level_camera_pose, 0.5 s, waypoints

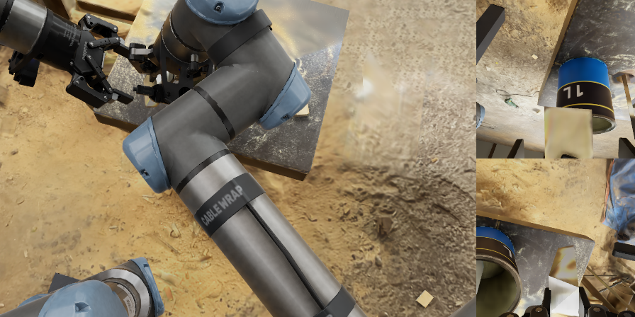R -102 727 332, -34 94 10, -94 -34 1, 28. L -151 736 330, 74 66 -13, 1 19 98, 88. Camera 1586, 4 97 25, 100 -4 0
R475682333466594510406466501028 L462684332574566487501519598088

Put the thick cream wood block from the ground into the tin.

R474680333466594510406466502000 L460682333574566487501519598088
